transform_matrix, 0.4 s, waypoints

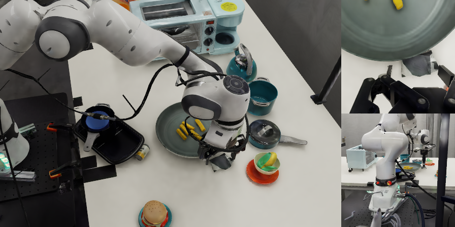R 674 -211 23, -3 0 -100, 100 1 -3, 88. Camera 363 -846 1031, 15 65 -75, 97 -23 0
matrix: -0.012 0.999 -0.032 0.674 1.000 0.012 0.002 -0.211 0.002 -0.032 -0.999 0.023; gripper: 0.088

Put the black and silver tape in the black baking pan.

matrix: -0.037 0.999 -0.001 0.684 0.999 0.037 0.002 -0.215 0.002 -0.001 -1.000 0.004
